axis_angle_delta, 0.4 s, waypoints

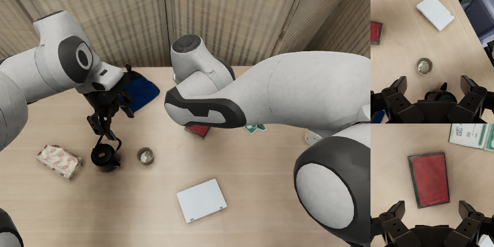R 522 -21 91, -6 -10 -99, -58 -80 12, 85. L 423 197 203, -37 -30 -88, -89 39 24, 85. Camera 121 -3 880, 42 2 -91, 2 -100 -2

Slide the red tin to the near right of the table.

right position: 1.1 -1.5 0.1; rotation: 0.01 0.10 1.00 8.2; gripper: 8.5
left position: -0.1 0.1 0.0; rotation: 0.93 0.37 0.00 0.2; gripper: 8.5
